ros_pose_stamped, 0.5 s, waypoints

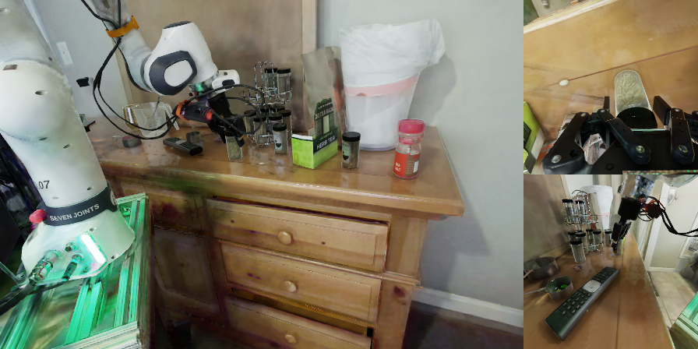R 375 213 54, 30 17 -94, -51 86 0, 62. Camera 209 -593 341, 26 86 -45, 94 -33 -9
pose: {position: {x: 0.3748, y: 0.2129, z: 0.0539}, orientation: {x: -0.261, y: 0.950, z: 0.046, w: 0.168}}
gripper: {position: 0.0621}

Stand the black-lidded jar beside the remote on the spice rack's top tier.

pose: {position: {x: 0.3810, y: 0.2149, z: 0.0546}, orientation: {x: -0.252, y: 0.952, z: 0.043, w: 0.167}}
gripper: {position: 0.0040}
